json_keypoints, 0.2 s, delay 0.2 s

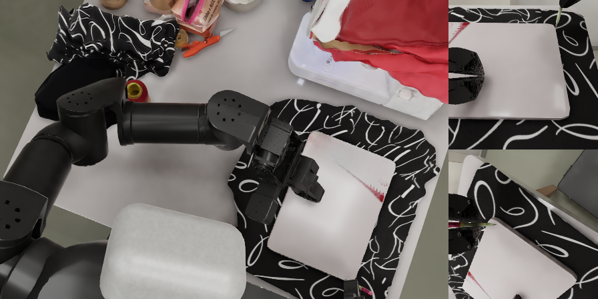R 207 -311 72, 45 -1 -89, 69 63 34, 5. L 339 -166 32, -8 -50 -86, -7 87 -50, 0. Camera 138 -53 1303, 16 8 -98, 46 -89 0
{"right": {"points": [153.1, -310.3, 179.6, 198.3, -319.0, 68.0, 215.4, -303.3, 76.5]}, "left": {"points": [349.1, -105.5, 135.5, 338.3, -157.0, 27.2, 339.7, -174.3, 37.1]}}

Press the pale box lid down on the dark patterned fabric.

{"right": {"points": [238.0, -318.3, 193.0, 242.2, -276.5, 80.1, 259.4, -268.0, 85.7]}, "left": {"points": [348.7, -68.6, 173.4, 337.1, -100.7, 54.4, 341.2, -153.7, 83.7]}}
